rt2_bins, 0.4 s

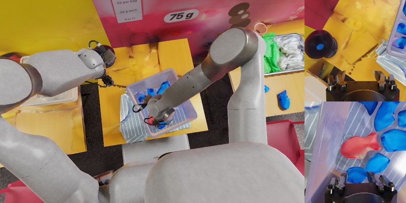R 240 -37 109, -13 -4 -99, 58 -81 -4, 45. L 487 200 247, 20 0 -98, -83 -54 -17, 68. Camera 127 26 1129, 23 -3 -97, -15 -99 0

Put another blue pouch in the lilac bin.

0 126 130 108 128 128 128 180 128 128 128 128 128 128 55
